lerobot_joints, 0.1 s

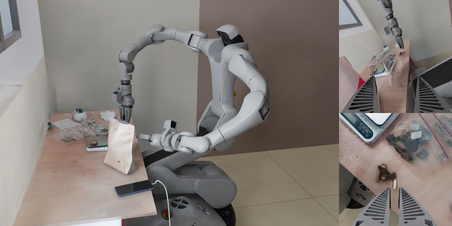R joints 29 -64 -133 -102 97 -62 -1, 198 -340 42, 6 4 -100, 53 -85 0, 22. L joints 57 74 60 -90 -33 -43 -41, 196 106 118, 22 -92 -32, -89 -5 -46, 103. Base. Camera 664 1619 834, -34 -88 -34, -93 36 0
{"right_j1.pos": 28.7, "right_j2.pos": -64.1, "right_j3.pos": -133.0, "right_j4.pos": -101.9, "right_j5.pos": 96.9, "right_j6.pos": -62.3, "right_j7.pos": -1.0, "right_grip.pos": 19, "left_j1.pos": 57.1, "left_j2.pos": 74.2, "left_j3.pos": 60.2, "left_j4.pos": -89.5, "left_j5.pos": -33.3, "left_j6.pos": -42.7, "left_j7.pos": -40.7, "left_grip.pos": 86, "forward.pos": 0.0, "left.pos": 0.0, "turn_left.pos": 0.0}

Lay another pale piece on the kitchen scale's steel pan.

{"right_j1.pos": 27.7, "right_j2.pos": -63.3, "right_j3.pos": -132.8, "right_j4.pos": -101.1, "right_j5.pos": 97.2, "right_j6.pos": -61.3, "right_j7.pos": -1.3, "right_grip.pos": 20, "left_j1.pos": 57.1, "left_j2.pos": 74.2, "left_j3.pos": 60.2, "left_j4.pos": -89.5, "left_j5.pos": -33.3, "left_j6.pos": -42.7, "left_j7.pos": -40.7, "left_grip.pos": 87, "forward.pos": -0.1, "left.pos": 0.0, "turn_left.pos": 0.0}
